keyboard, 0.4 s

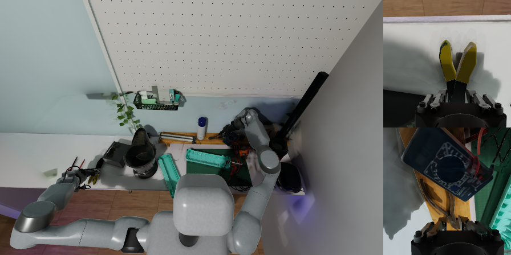R 229 1009 798, -51 85 16, -16 9 -98, 25. L -653 1099 554, 2 76 64, -100 1 2, 38. Camera 1118, 1 75 66, 100 -2 0

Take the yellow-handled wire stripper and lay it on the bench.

R> d2 f27 w1 x4 L> f9 x38
